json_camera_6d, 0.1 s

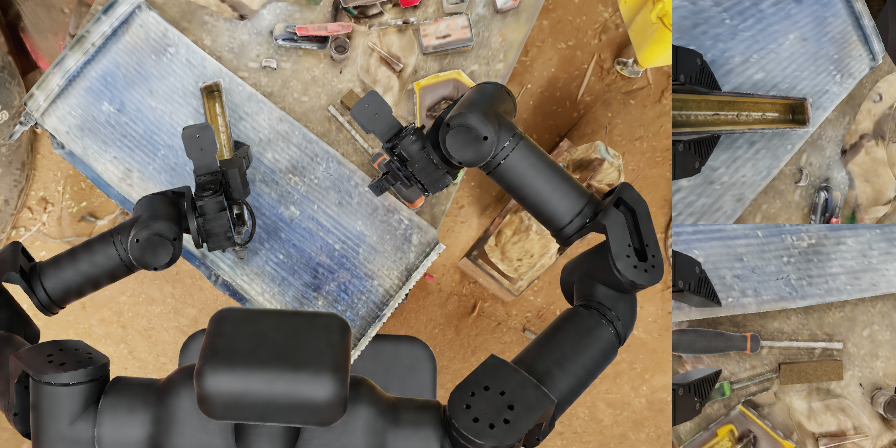R 101 -94 1376, -13 3 99, 73 -68 11, 62. L -196 -127 1404, -11 -41 91, 98 -20 3, 38. Camera 1429, 0 -17 -98
{"right": {"position": [0.101, -0.094, 1.376], "rotation": [-0.674, -0.736, -0.063, 0.727, -0.677, 0.113], "gripper": 0.062}, "left": {"position": [-0.196, -0.127, 1.404], "rotation": [-0.169, -0.890, -0.424, 0.979, -0.200, 0.028], "gripper": 0.038}}

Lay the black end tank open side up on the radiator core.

{"right": {"position": [0.101, -0.095, 1.376], "rotation": [-0.674, -0.736, -0.063, 0.728, -0.677, 0.110], "gripper": 0.061}, "left": {"position": [-0.198, -0.127, 1.407], "rotation": [-0.172, -0.889, -0.425, 0.978, -0.206, 0.033], "gripper": 0.000}}
